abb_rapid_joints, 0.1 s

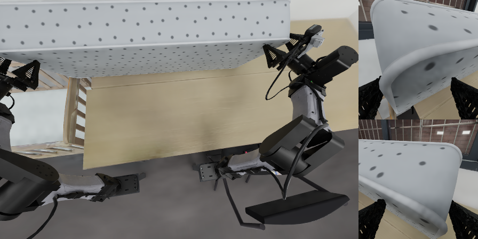R joints -45 98 75 22 -73 -3, 419 -433 331, 88 47 -1, 47 -88 5, 94. L joints 41 101 75 22 70 5, 440 417 304, 87 -49 -3, -49 -87 -1, 94. Camera 53 -5 711, 29 -11 -95, -14 -99 7
T_ROB_R: MoveAbsJ [-45.0,97.7,75.1,22.4,-73.3,-3.1], vmax, fine, tool0;
T_ROB_R: g_MoveTo 94.0;
T_ROB_L: MoveAbsJ [41.4,100.9,74.5,21.9,70.2,5.1], vmax, fine, tool0;
T_ROB_L: g_MoveTo 94.0;

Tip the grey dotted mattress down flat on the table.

T_ROB_R: MoveAbsJ [-46.2,96.7,74.1,17.6,-74.5,-8.6], vmax, fine, tool0;
T_ROB_L: MoveAbsJ [42.4,96.3,73.0,17.6,71.1,8.8], vmax, fine, tool0;
